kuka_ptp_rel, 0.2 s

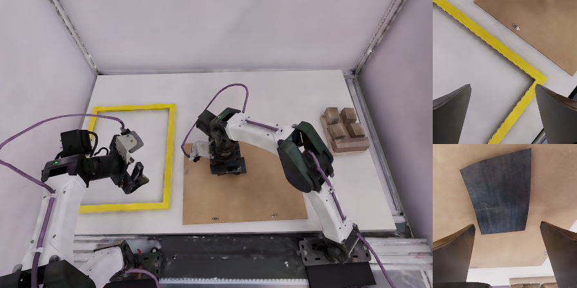R joints 43 129 102 -62 0 -47, 315 -42 28, 1 1 -100, 100 1 1, 84. L joints 10 65 50 -50 43 54, 248 256 158, 43 -62 -65, -81 -58 1, 82. Camera -98 30 856, 51 -1 -86, -7 -100 -3

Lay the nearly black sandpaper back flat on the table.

R: PTP_REL {A1 0.08, A2 0.06, A3 -0.06, A4 -0.03, A5 0.00, A6 0.07}
R: GRIP(84.6)
L: GRIP(82.5)
